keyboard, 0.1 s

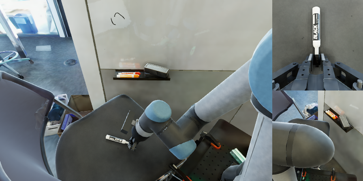R -20 658 356, -33 94 12, 29 -2 96, 17. Camera 648, 0 68 73, 100 0 0

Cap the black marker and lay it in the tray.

> a1 x16
